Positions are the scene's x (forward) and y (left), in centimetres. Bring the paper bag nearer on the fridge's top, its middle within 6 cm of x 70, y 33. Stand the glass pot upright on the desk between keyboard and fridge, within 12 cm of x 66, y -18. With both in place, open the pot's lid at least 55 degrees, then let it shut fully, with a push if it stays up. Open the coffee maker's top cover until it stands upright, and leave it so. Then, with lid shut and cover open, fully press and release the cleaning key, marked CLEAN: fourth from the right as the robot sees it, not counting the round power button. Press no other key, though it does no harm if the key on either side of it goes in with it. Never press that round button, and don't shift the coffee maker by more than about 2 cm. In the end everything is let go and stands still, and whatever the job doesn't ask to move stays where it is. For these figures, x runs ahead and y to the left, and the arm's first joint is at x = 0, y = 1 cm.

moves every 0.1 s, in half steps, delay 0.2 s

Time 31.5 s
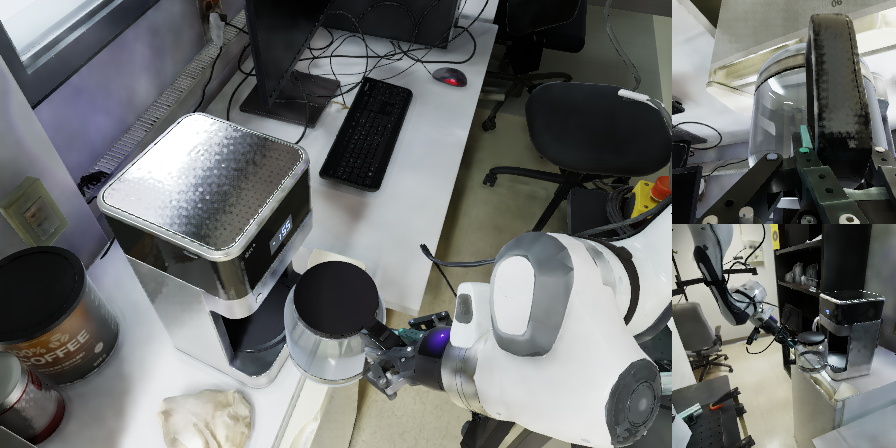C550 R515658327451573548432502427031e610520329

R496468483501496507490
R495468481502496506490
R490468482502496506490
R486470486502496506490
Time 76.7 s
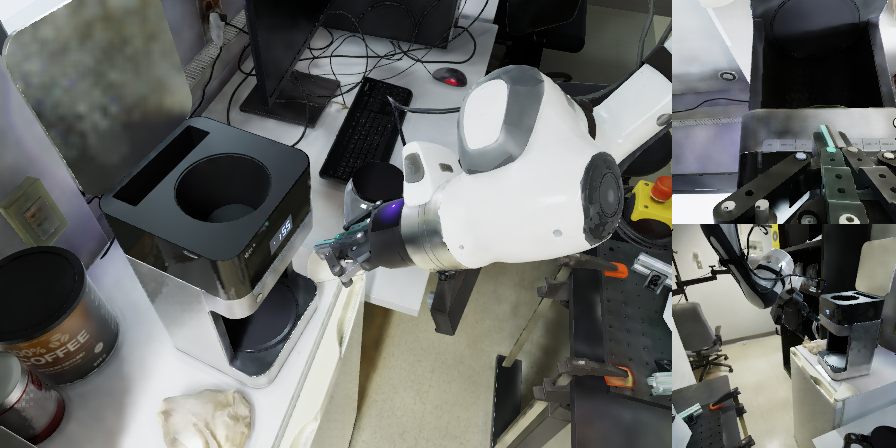C550 R494629346435568534454500411000e620515350

R465524511
R465524508
R468522506
R470518504
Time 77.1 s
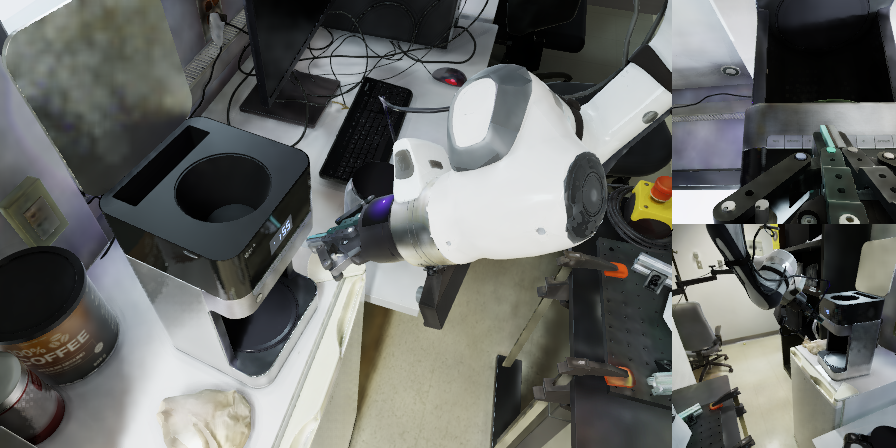C550 R492630349435567535453501412000e618516353

R476516502
R476514502
R477512501
R476512502
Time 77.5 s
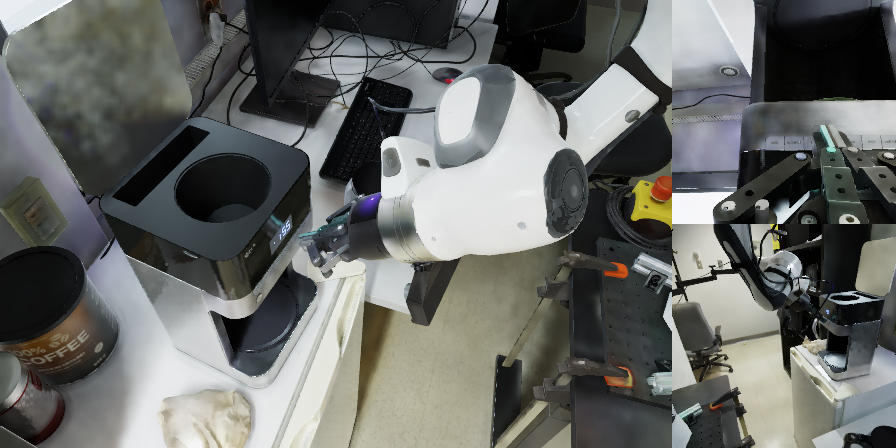C550 R489631350435567535453500412000e616517355

R477512504
R481514503
R484514500
R486514499
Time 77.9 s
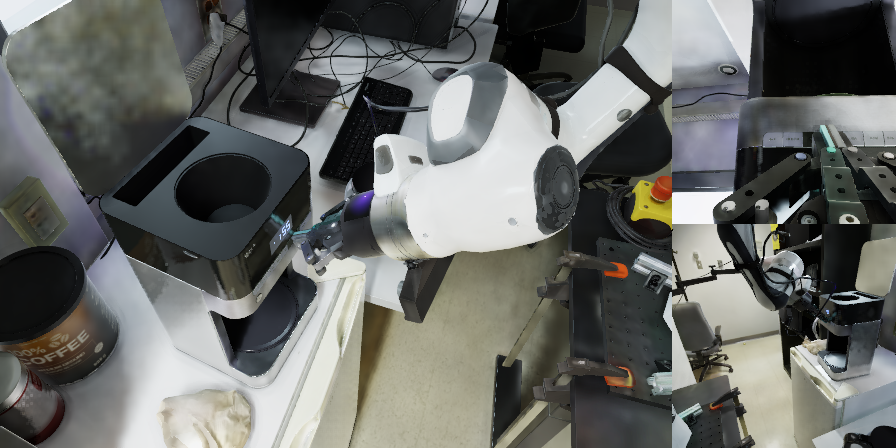C550 R487631351435567535453500412000e615518356

R486514499
R486514502
R486514502
R486512502
R487508503
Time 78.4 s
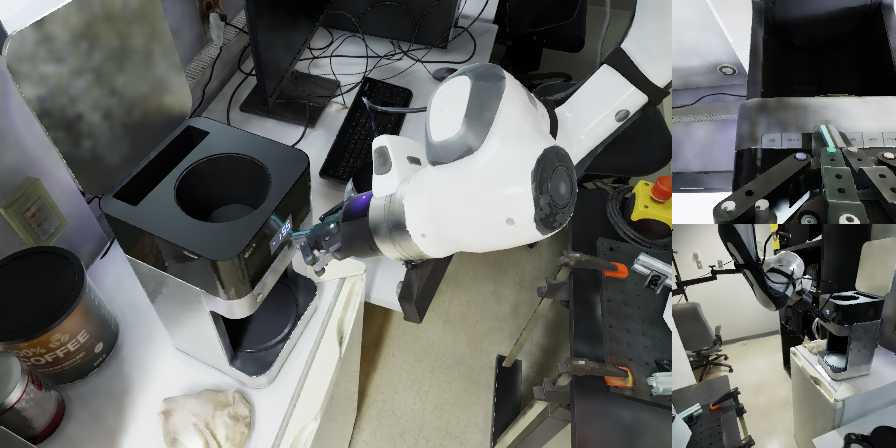C550 R487631351435567534453500412000e614518357

R488502505
R490498506
R491496508
R489496509
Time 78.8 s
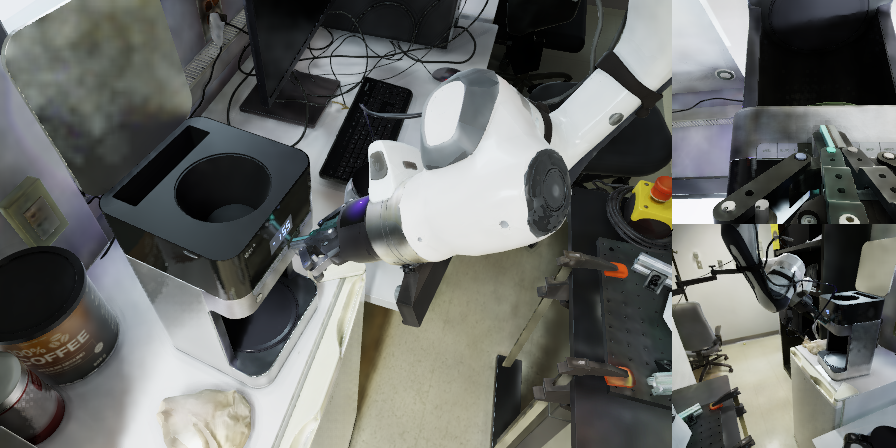C550 R486633350435569533454500411000e613519358

R491496508
R491496508
R491496508
R491496508
R491496508
R491496508
R489496509
R486496512
R486496512
R488498510
R489498509
R491500508
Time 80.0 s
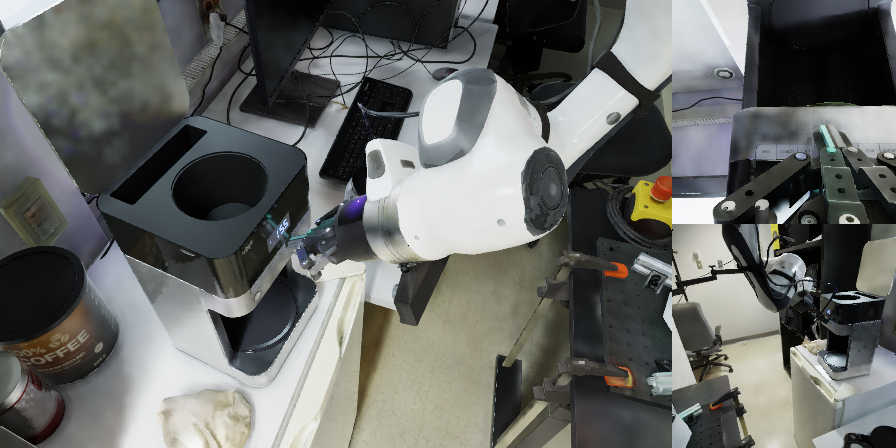C550 R486633350435568533454500411000e613519358

R492498509
R494498508
R494498508
R494498508
R494498508
R494498508
R494498508
R494498508
R494498508
R498498504
R506498501
R513498497
R520498493
R528496490
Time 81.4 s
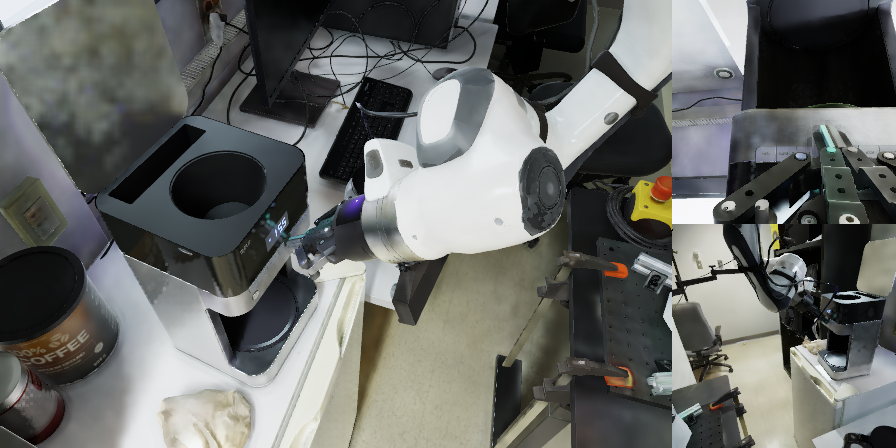C550 R485633350435568533454500411000e612520359

R532492489
R534486487
R540486485
R544486484
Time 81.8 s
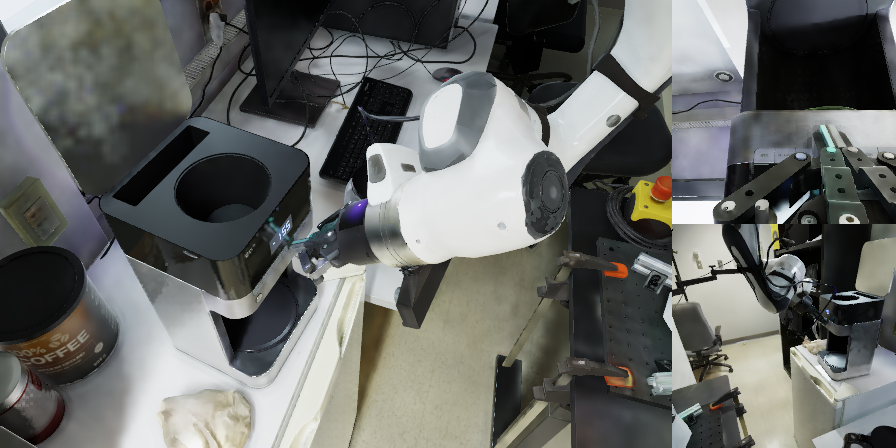C550 R486634350436569533455500411000e613520358

R547486481
R550490482
R550492482
R544494484
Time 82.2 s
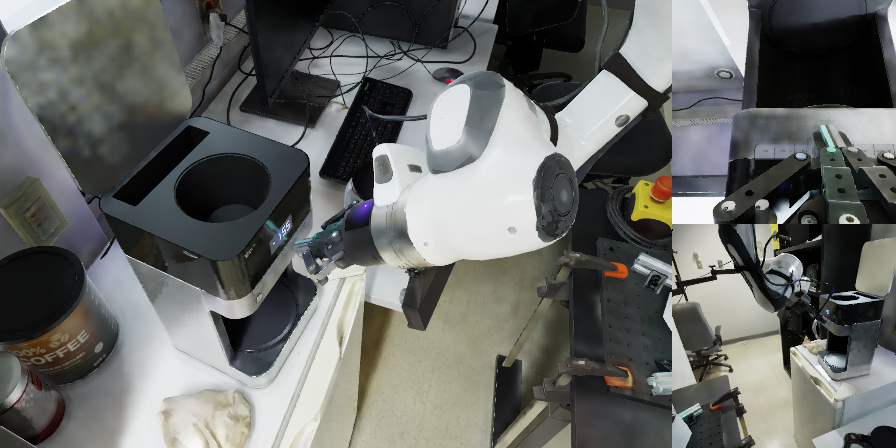C550 R488633349435568534455501411000e614519357

R539494488
R535496489
R534498487
R532498489
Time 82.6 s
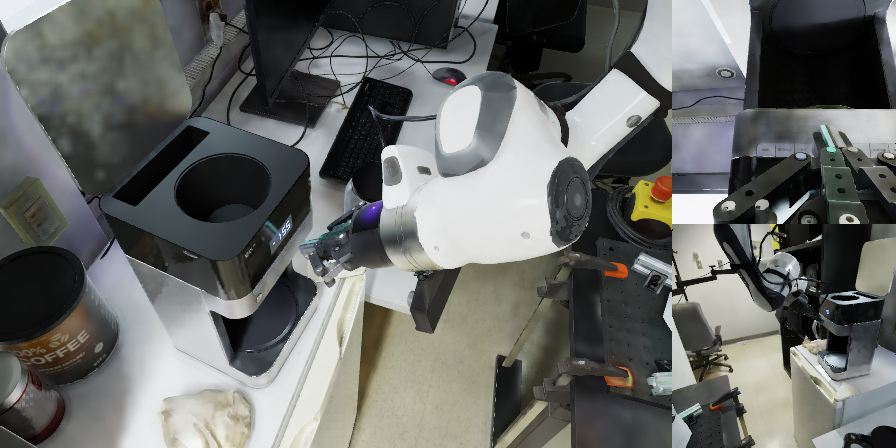C550 R490632348435568534455501411000e616517355

R532498489
R529496491
R522494498
R513494503
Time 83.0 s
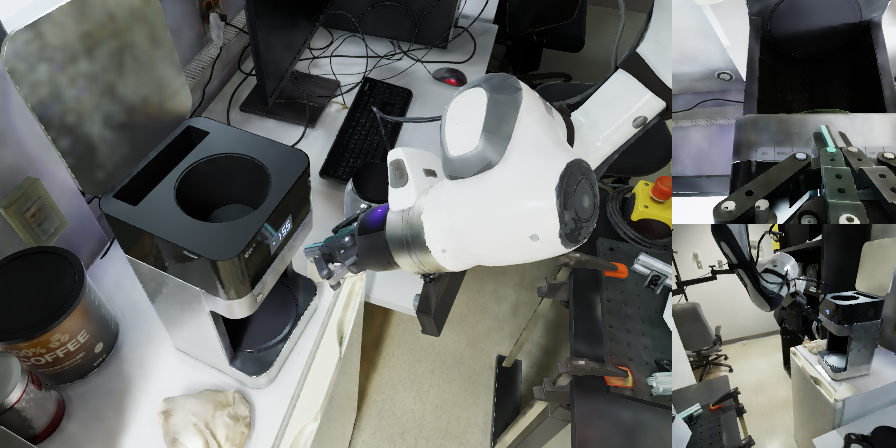C550 R492632347435568533455500411000e617517354

R505496503
hold
R496504501
R494504499
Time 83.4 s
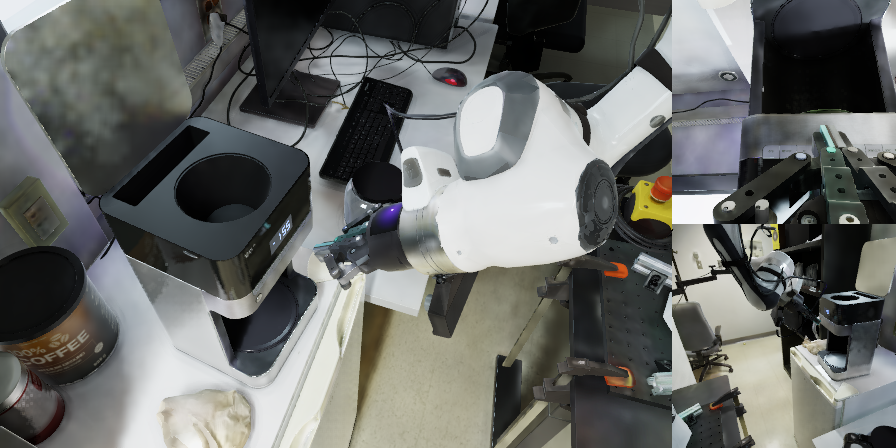C550 R494631347435568534454500411000e619515351

R496504498
R495504497
R495504497
R495504497
R495504497
R496504498
R494502499
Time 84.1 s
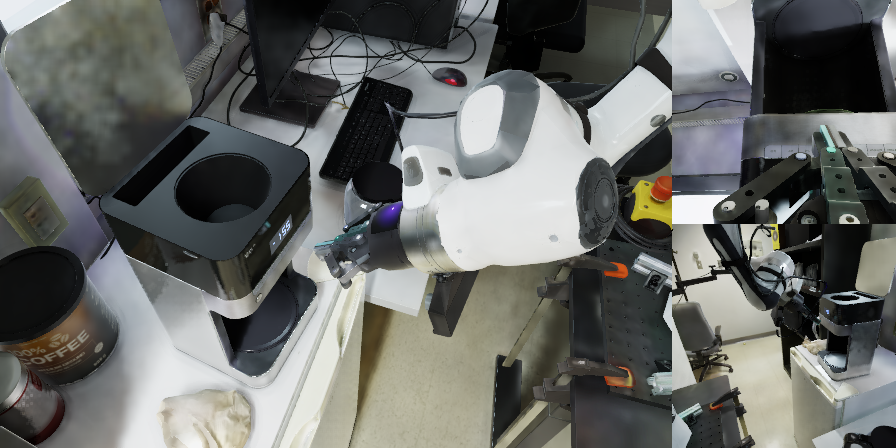C550 R494631347435568534453500412000e619515351

R494500499
R494498499
R496498501
hold
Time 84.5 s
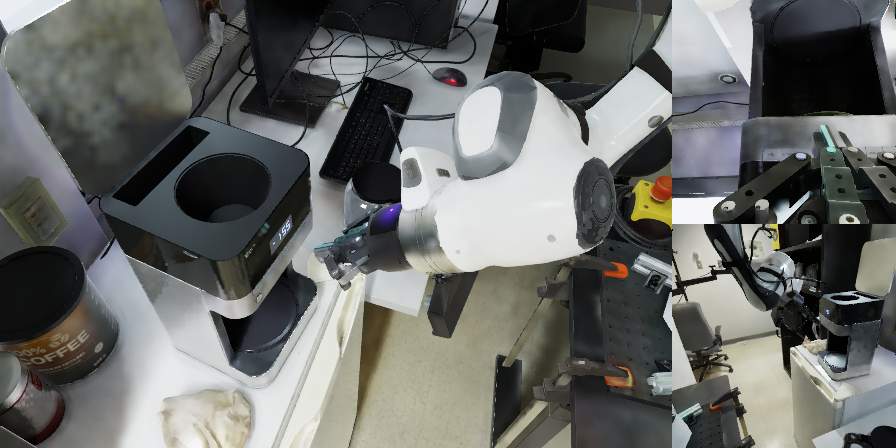C550 R494632346435568533453499412000e619516352

hold
R519498492502500499540
R534496485502502499540
R545494478502502499540
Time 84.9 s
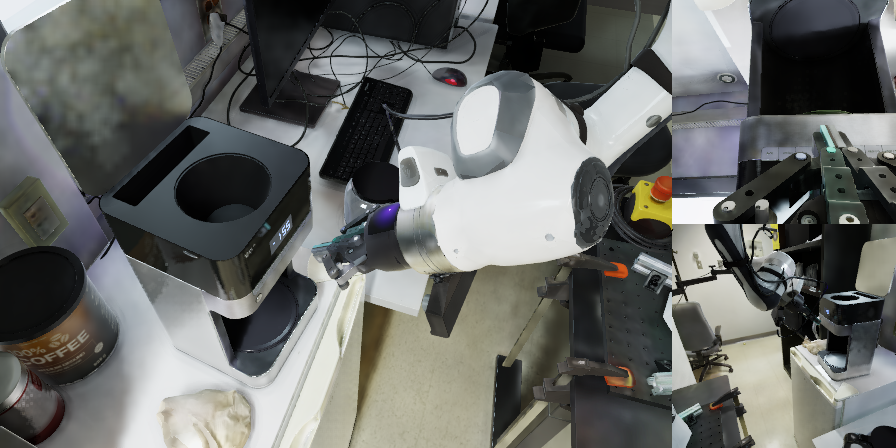C550 R494632346435568533454499411001e619516352

R542492485503502500540
R545488491504502502540
R543486495504502502540
R543486495501504502540
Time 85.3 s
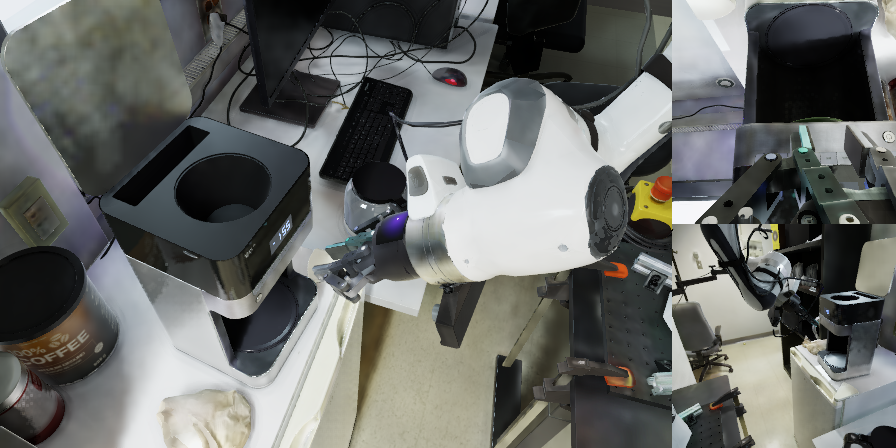C550 R496632343436569533454499411037e620515350

R540486495501504502536
R540488495503504503526
R539488496503504503517
R539490496501504502507
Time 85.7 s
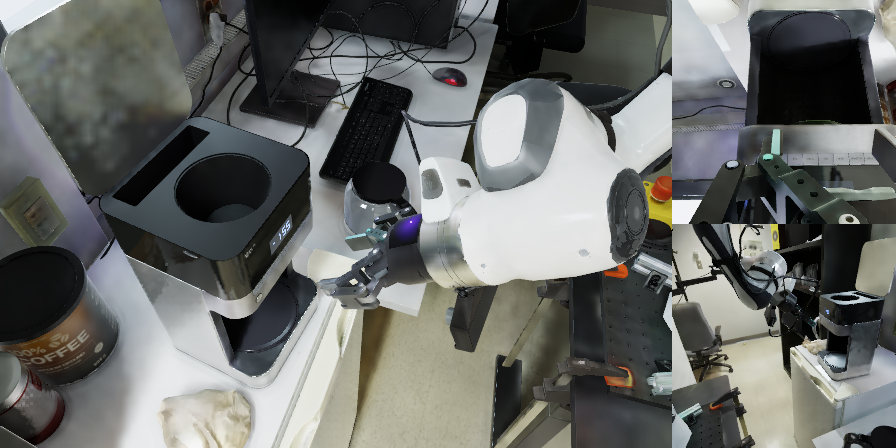C550 R500631341436569533455500411075e623514347

R534490497
R528490500
R523490502
R520492502
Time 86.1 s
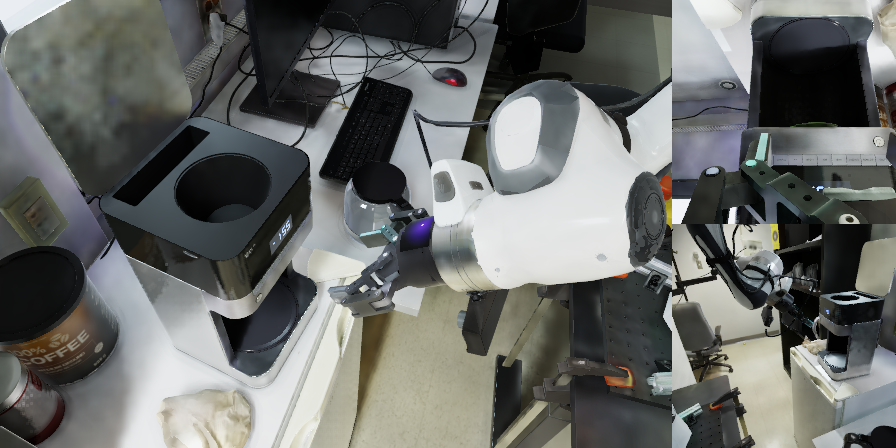C550 R502631340436569533455500411087e625513344

R518492503
R515494503
R511494501
R506496501
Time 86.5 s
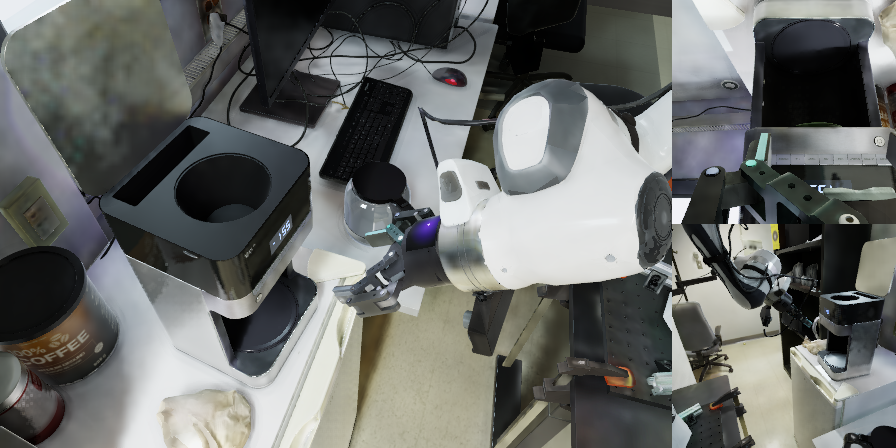C550 R504631340436569534454501411087e627512342

hold
hold
R497502497
R496502498
